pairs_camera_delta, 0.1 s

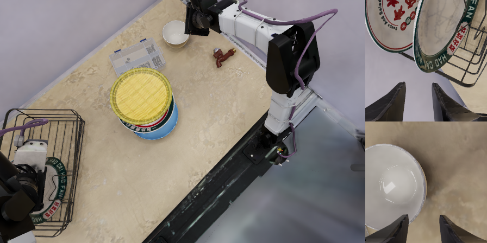R 37 -356 772, -21 -41 89, 98 -1 22, 35. L -398 193 489, -59 11 80, 81 10 58, 29. Camera 767, -1 -24 -97

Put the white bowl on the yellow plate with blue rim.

R: position x=+0 y=-1 z=+2 rotation rx=-0.2 ry=-0.2 rz=+0.5 grip=+1 | L: position x=+0 y=+0 z=+0 grip=+1
